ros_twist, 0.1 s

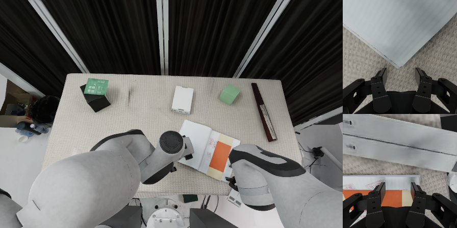R 292 -276 33, 12 25 -96, -93 36 -3, 45. L 345 -1 24, -1 2 -100, -94 -34 0, 50. Camera 234 -2 863, 36 0 -93, 4 -100 2

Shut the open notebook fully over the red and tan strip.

right_twist: {linear: {x: 0.004, y: -0.001, z: 0.000}, angular: {x: -0.02, y: -0.02, z: 0.01}}
right_gripper: {position: 0.045}
left_twist: {linear: {x: 0.001, y: 0.000, z: -0.009}, angular: {x: 0.00, y: 0.00, z: 0.00}}
left_gripper: {position: 0.050}
